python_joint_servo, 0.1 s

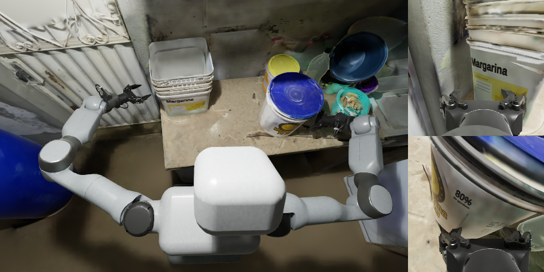R joints -40 5 5 63 30 15 -67, 517 -565 109, 51 43 -74, 85 -36 38, 89. L joints 139 30 -80 -65 -89 -9 42, 670 329 167, 63 -68 -38, -73 -68 0, 89. Camera -22 27 1126, 39 -2 -92, -2 -100 1
right.servo_j([-0.706, 0.092, 0.086, 1.108, 0.525, 0.270, -1.165])
right.gripper.move(0.089)
left.servo_j([2.434, 0.520, -1.404, -1.137, -1.553, -0.163, 0.730])
left.gripper.move(0.089)

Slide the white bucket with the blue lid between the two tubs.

right.servo_j([-0.746, 0.064, 0.075, 1.187, 0.583, 0.217, -1.118])
